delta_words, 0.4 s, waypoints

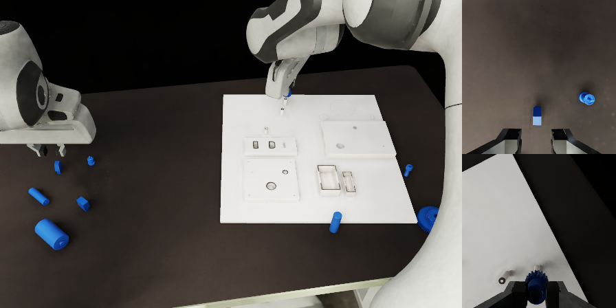R 135 654 822, 0 100 0, 46 0 89, 14. L -370 651 611, 0 100 0, 100 0 0, 24. Camera 716, 0 73 68, 100 0 0

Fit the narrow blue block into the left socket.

R right 1 down 1 away 1 tipaway 0 close 14 L down 13 open 2
